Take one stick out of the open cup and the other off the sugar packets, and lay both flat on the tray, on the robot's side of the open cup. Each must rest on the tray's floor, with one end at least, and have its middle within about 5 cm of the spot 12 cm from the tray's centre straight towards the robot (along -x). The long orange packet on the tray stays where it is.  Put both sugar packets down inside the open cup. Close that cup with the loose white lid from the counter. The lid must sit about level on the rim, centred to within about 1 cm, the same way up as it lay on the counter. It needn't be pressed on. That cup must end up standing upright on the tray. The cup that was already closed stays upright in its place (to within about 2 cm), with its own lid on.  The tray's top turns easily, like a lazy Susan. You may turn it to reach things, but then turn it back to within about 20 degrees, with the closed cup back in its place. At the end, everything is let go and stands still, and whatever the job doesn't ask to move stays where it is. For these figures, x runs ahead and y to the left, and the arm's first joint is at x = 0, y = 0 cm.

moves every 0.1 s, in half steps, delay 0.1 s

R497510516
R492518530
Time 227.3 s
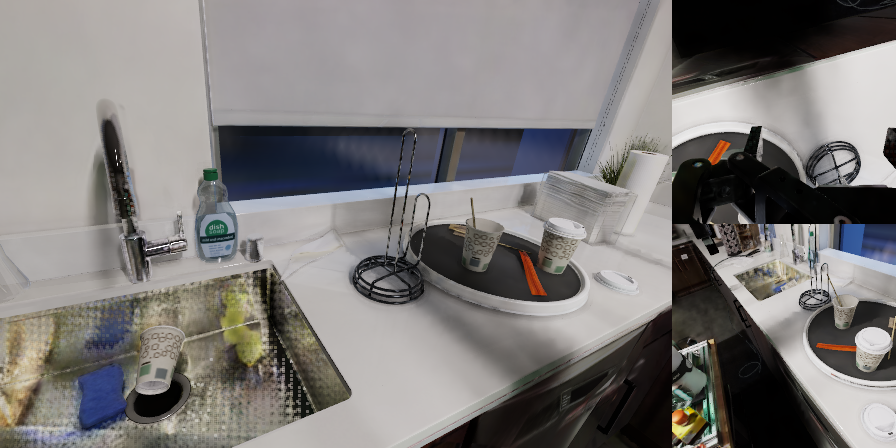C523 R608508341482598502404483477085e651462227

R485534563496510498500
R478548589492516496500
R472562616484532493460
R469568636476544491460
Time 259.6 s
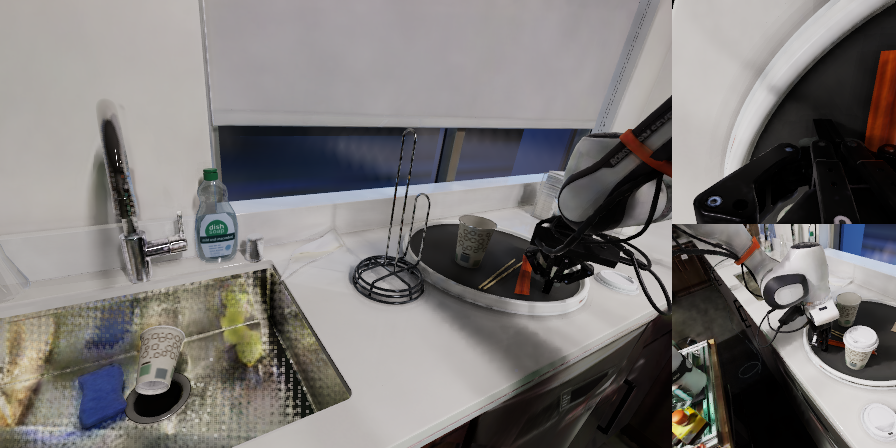C523 R626599405509599511420500560000e627458311

R500482502
R500464500
R498450504498504502500
R496444502496510502500
R489446511492528506540
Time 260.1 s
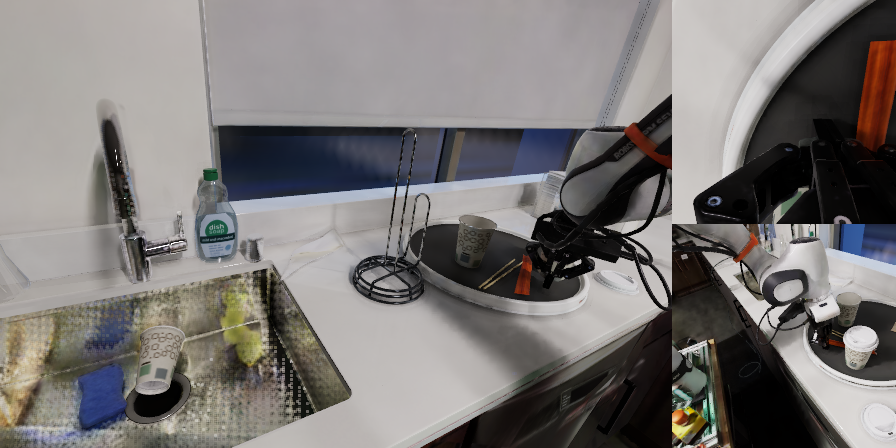C523 R626595406508599513420499560000e628457309

R479452523491542510540
R468458544489560517540
R459466560487572523540
R456474578487578527540
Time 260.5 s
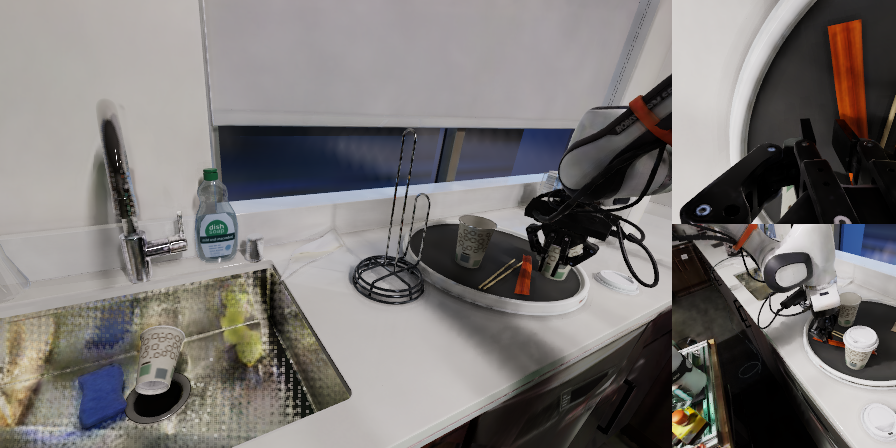C523 R624587408506599509435497576023e628456307

R453486594485580529540
R454502614484578531533
R456512628484576533524
R461522646484574535516
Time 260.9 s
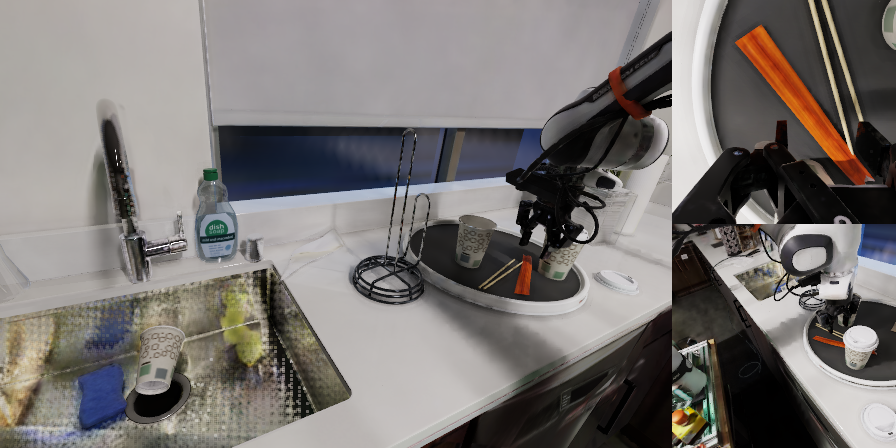C523 R619581419495600505471494595056e627459312

R468526656484572537508
R474532664486568539500
R478534669490566543500
R481536673494564544500
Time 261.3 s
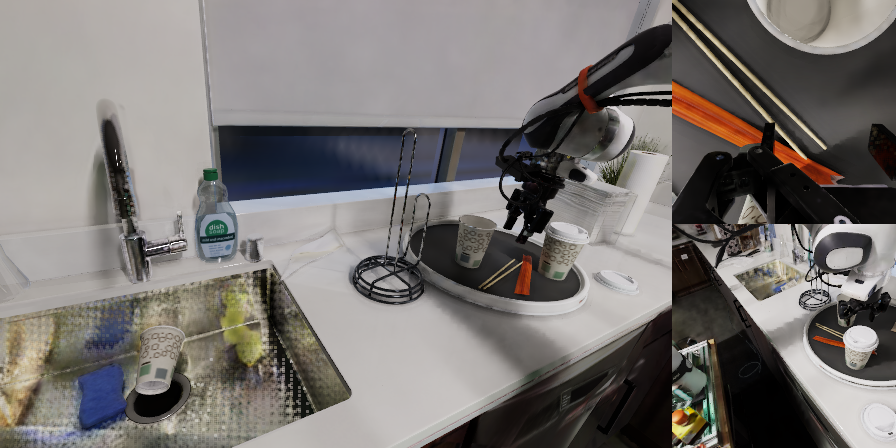C523 R616582438482598506509496600068e626469325

R481538673496562546500
R479536675500560548500
R479534675505560550500
R478534665508556546500
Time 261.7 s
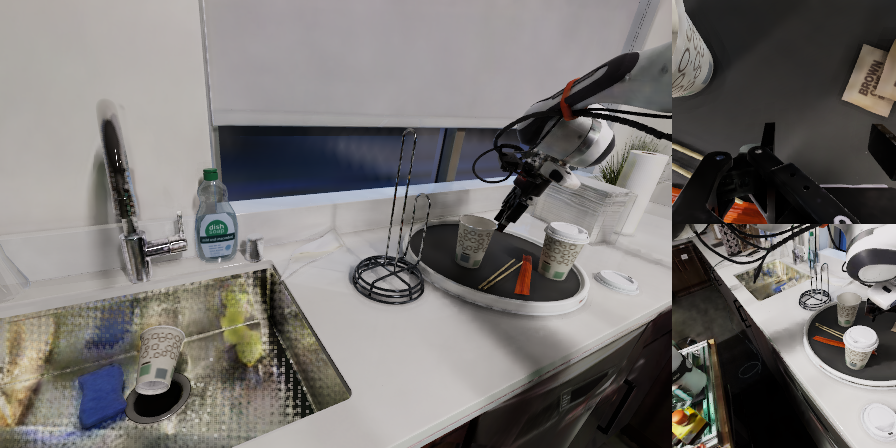C523 R617584460468594515541499591068e629483338

R480532657510552544500
R480536629510542536500
R481540603509532530500
R484552571507520522500
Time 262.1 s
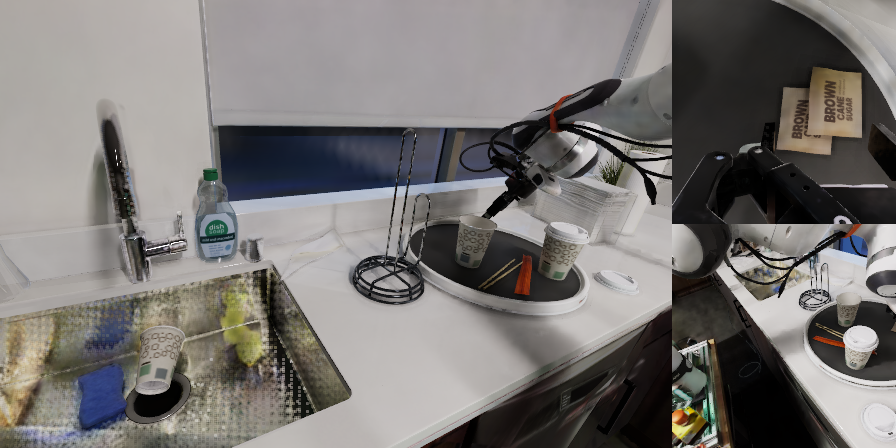C523 R616588478461588528562503578068e631497346

R486558549505510518500
R488546533505506516500
R491530526505504516500
R491516522505504516500
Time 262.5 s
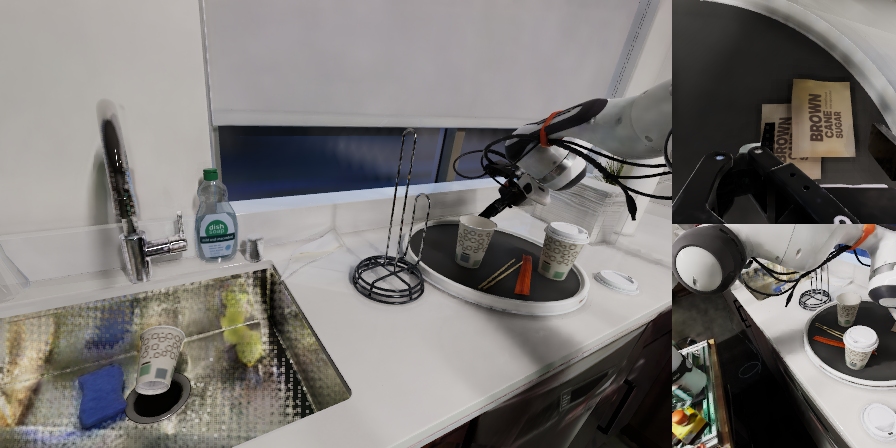C523 R615594483460586531566504575068e631505349

R491508520503502514500
R491506518503502514500
R491510516503502514500
R493512512501500512500
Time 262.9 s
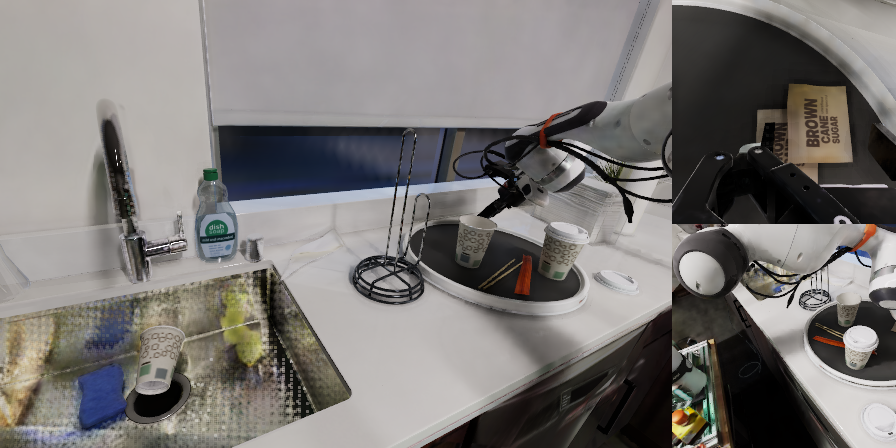C523 R615594485459585532567504574068e632507349

R496510508500500508500
R496504504
R496498500
R494494498
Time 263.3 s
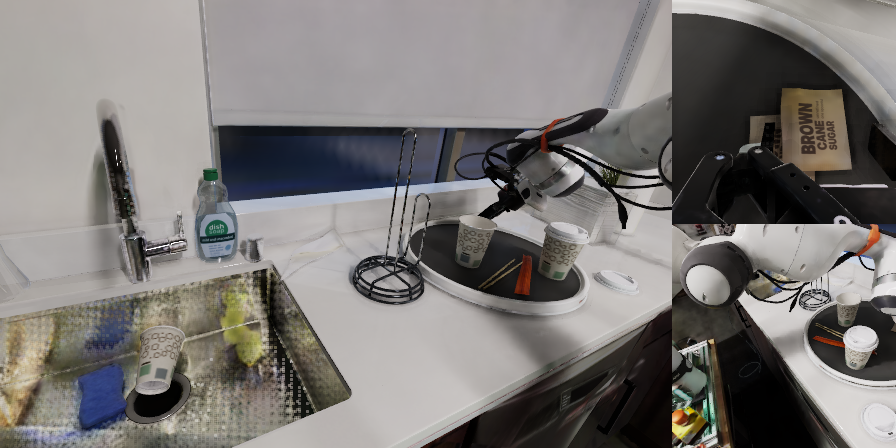C523 R615596486455583533568507573068e633510350

R496494496
R500496496
R502500494
R502502494
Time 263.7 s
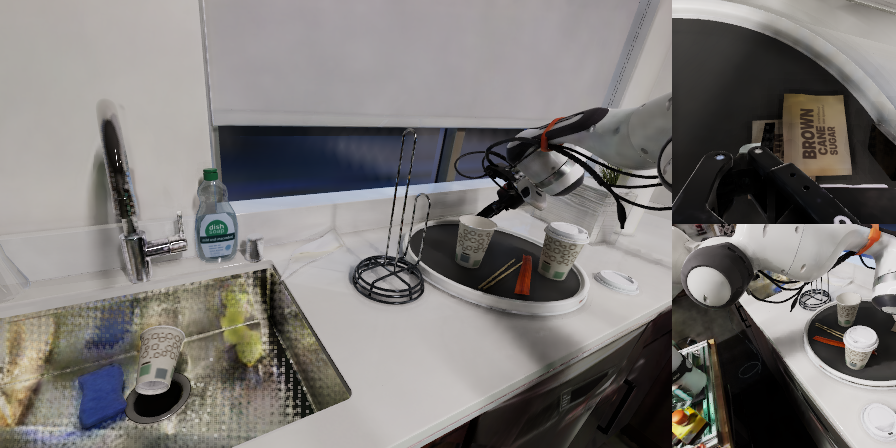C523 R614595486455583533567507574068e633511350

R502500494
R502500494
R502500494
R502500494
R502500494
R502500494
R502500496
R502498496
R502496498
R502496498
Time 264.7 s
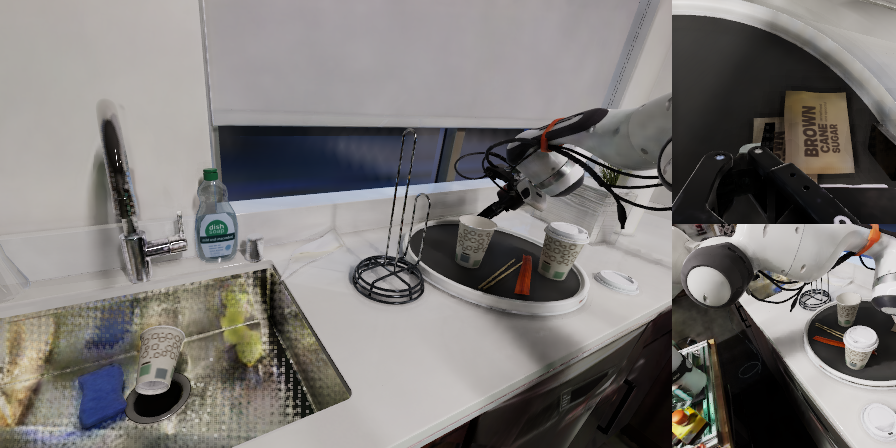C523 R614596486455583533567507574068e633511350

hold
hold
hold
hold
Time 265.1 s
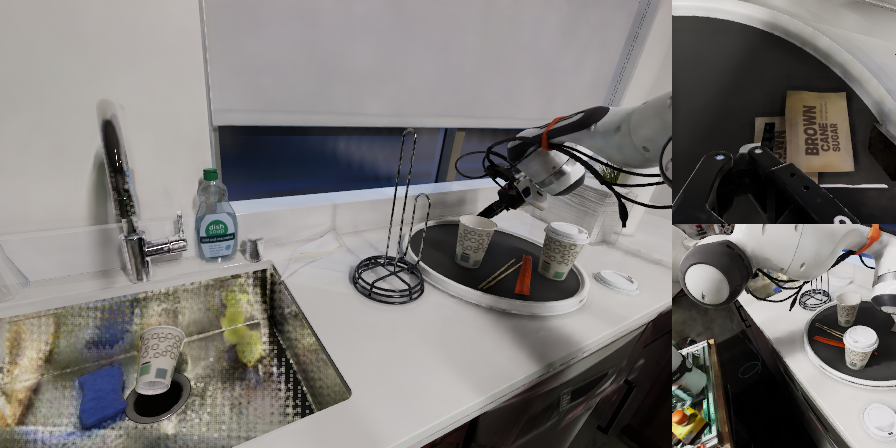C523 R614595486455583533567507574068e633510350

hold
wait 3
R498506502502496500500
R500512500502492500500
R500516502500492500500
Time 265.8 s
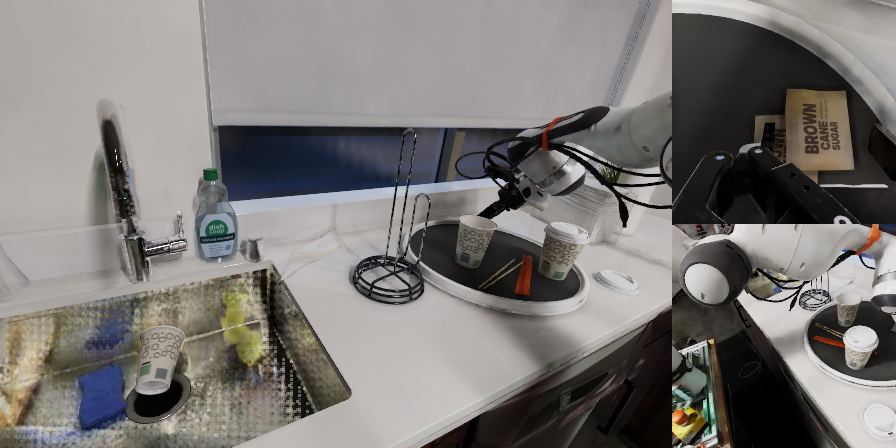C523 R614596485455583533566507575068e633510350

R498520502
R500522502
R500522506
R500518506
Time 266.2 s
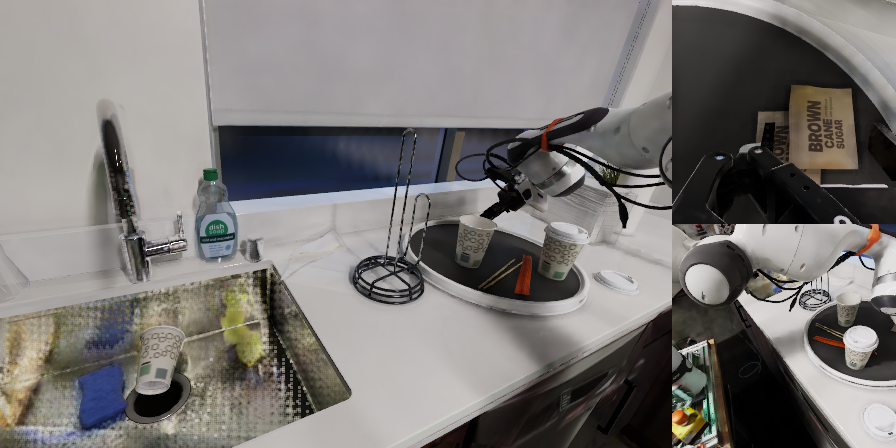C523 R614597485454583531565507576068e633510350

R500514508
R500510508500498502466
R501508510502498502466
R501508510502498502468
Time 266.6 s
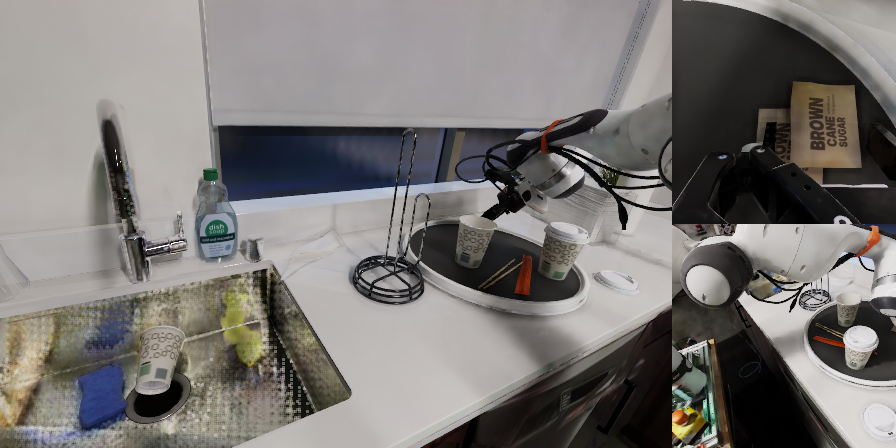C523 R614598484455583531564507576062e633510350

R501506510502500502477
R501502510502500502484
R500502508500500502484
R498502506500500502485
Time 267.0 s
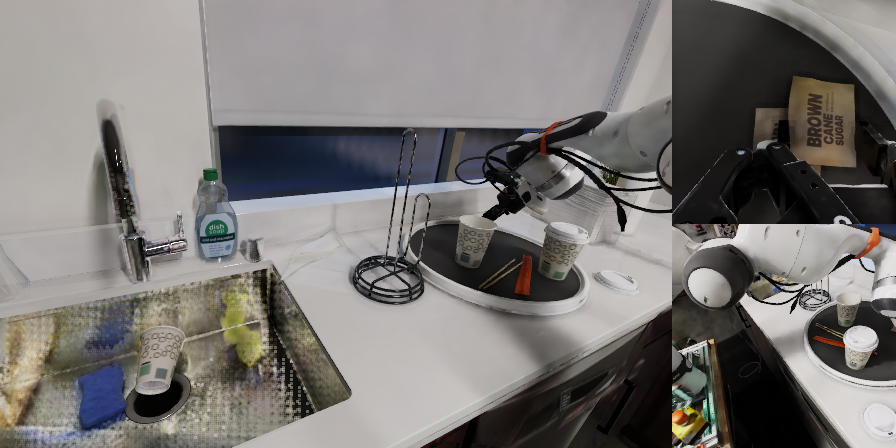C523 R614598485454583531564506577049e634512350

R498502504
hold
hold
hold
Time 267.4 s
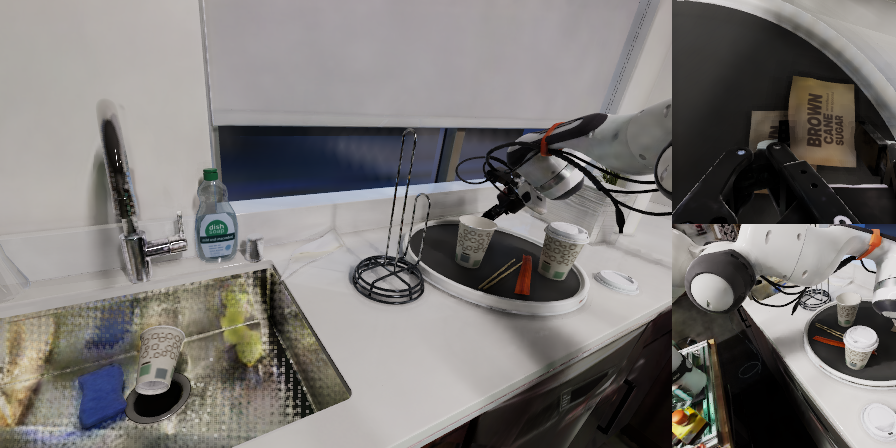C523 R614599486454583532564506577049e634513351

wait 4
R502484498
R502464498
R498438490496498496490
R495412482494494492490
R488390455485484477490
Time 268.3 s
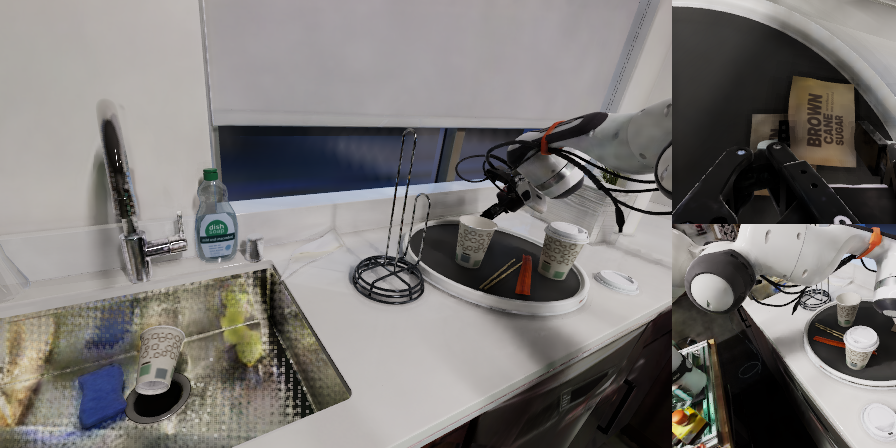C523 R614596486453583531563507577049e634512350

R481378431478476463490
R473372409476468451490
R469372399475466443490
R471376393477464439490
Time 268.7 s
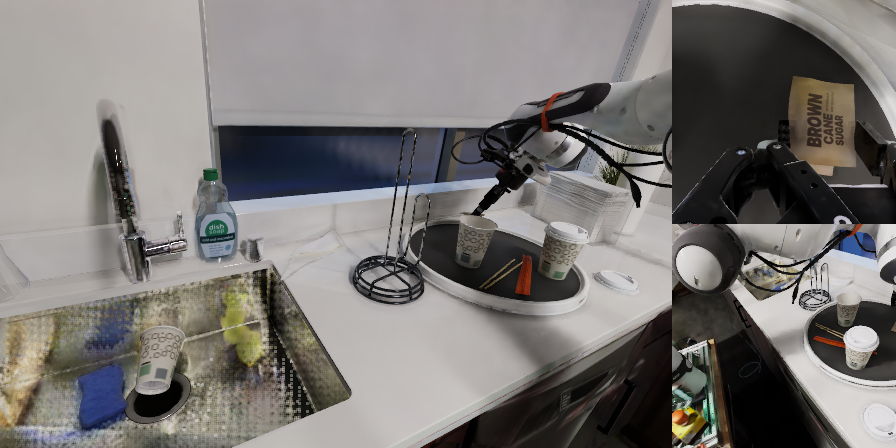C523 R610582478463592517553506585049e630504348

R475382391479462437490
R479394391481462435490
R481402393483460433490
R479420395485460431490
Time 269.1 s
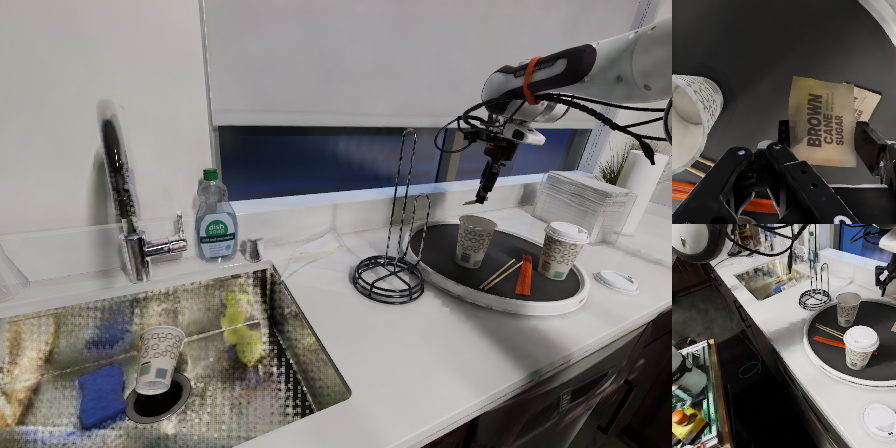C523 R603567463492600501535502594049e619494343

R477434395487460431490
R475456393488460428490
R476470389488460428490
R483484393491464434490
